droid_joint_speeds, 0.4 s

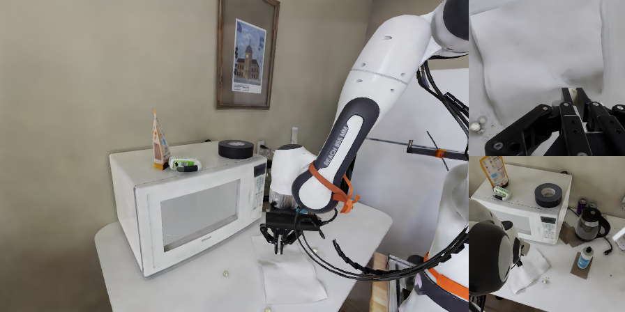R joints 2 4 3 -159 -4 162 65, 378 36 82, -3 0 -100, 84 54 -3, 13. Camera 193 550 544, 57 -77 -28, -79 -61 4

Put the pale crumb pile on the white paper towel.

[0.18, 0.04, 0.10, -0.10, -0.09, 0.13, 0.36, 0.86]
